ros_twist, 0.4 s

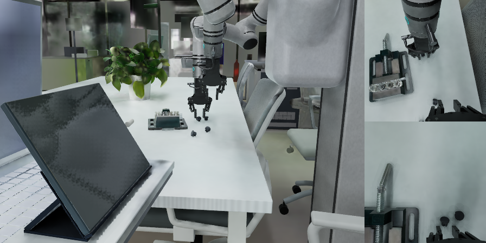R 284 -251 31, 0 0 -100, -97 -24 0, 26. L 236 -102 126, 0 -34 -94, -100 -1 0, 26. Camera 207 1005 283, 11 -97 -22, -99 -11 0

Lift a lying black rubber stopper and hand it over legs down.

right_twist: {linear: {x: 0.000, y: 0.000, z: -0.018}, angular: {x: 0.00, y: 0.00, z: 0.00}}
right_gripper: {position: 0.025}
left_twist: {linear: {x: 0.000, y: 0.000, z: 0.000}, angular: {x: 0.00, y: 0.00, z: 0.00}}
left_gripper: {position: 0.026}
